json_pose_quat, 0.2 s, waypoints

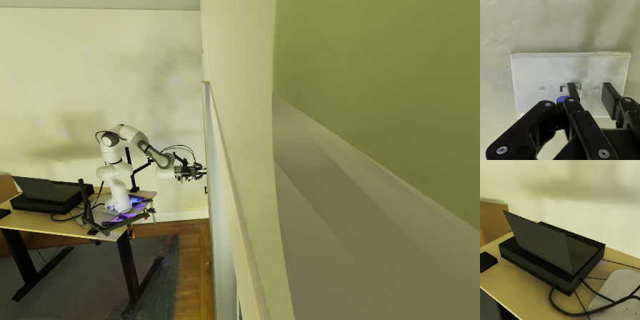R -726 10 333, -97 -22 0, 0 0 100, 28. Camera -1207 1595 1154, 14 -90 -41, -99 -15 0
{"arm": {"position": [-0.726, 0.010, 0.333], "rotation": [0.552, 0.554, -0.441, -0.440], "gripper": 0.028}}

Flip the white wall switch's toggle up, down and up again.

{"arm": {"rotation": [0.551, 0.555, -0.441, -0.440]}}
